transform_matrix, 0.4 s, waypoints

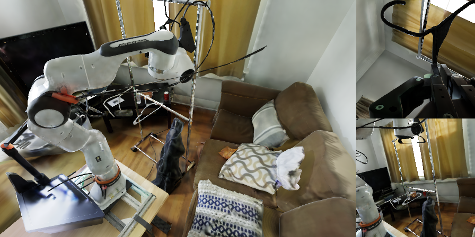R 520 -30 1070, 59 77 25, 45 -6 -89, 6. Camera -196 -585 1303, 62 40 -68, 54 -84 0
matrix: 0.670 0.454 0.588 0.520 -0.637 -0.057 0.769 -0.030 0.382 -0.889 0.251 1.070; gripper: 0.006

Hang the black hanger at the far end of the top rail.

matrix: 0.638 0.460 0.618 0.540 -0.681 -0.038 0.731 -0.025 0.360 -0.887 0.289 1.100; gripper: 0.000
